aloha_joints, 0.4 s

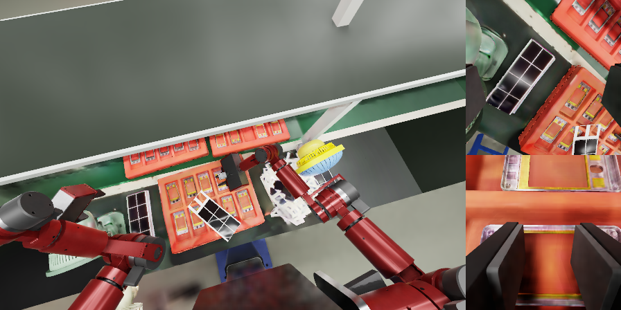R joints 154 -103 -110 -21 51 76 -80, 436 10 61, -4 63 -77, 100 6 0, 29. L joints -138 -113 88 -113 36 142 -23, 419 430 299, 27 1 -96, 64 -75 17, 78. Camera 275 -8 904, 30 -8 -95, -25 -97 0
[-2.408, -1.980, 1.544, -1.980, 0.636, 2.478, -0.396, 1.00, 2.681, -1.806, -1.924, -0.374, 0.894, 1.329, -1.398, 0.37]

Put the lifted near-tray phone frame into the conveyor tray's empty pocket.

[-2.408, -1.980, 1.544, -1.980, 0.636, 2.478, -0.396, 1.00, 2.687, -1.802, -1.922, -0.432, 0.886, 1.372, -1.353, 0.38]
